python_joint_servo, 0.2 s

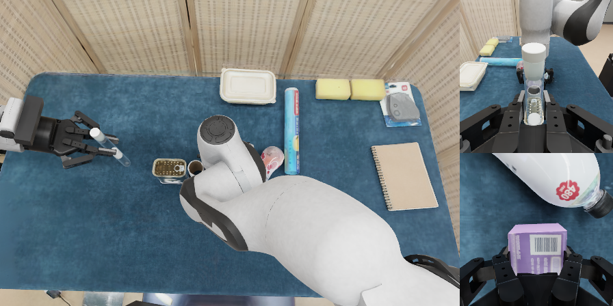R joints 20 32 12 -117 -12 148 77, 503 68 41, 0 0 -100, -99 -14 0, 56. L joints 3 12 32 -125 -58 87 98, 470 316 262, 12 -90 -43, -99 -14 1, 21. Camera 280 14 868, 34 4 -94, 16 -99 1
right.servo_j([0.346, 0.563, 0.211, -2.038, -0.207, 2.580, 1.343])
right.gripper.move(0.056)
left.servo_j([0.045, 0.212, 0.567, -2.174, -1.020, 1.517, 1.712])
left.gripper.move(0.021)

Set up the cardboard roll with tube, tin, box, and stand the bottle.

right.servo_j([0.351, 0.589, 0.205, -2.026, -0.213, 2.596, 1.348])
right.gripper.move(0.022)
left.gripper.move(0.000)
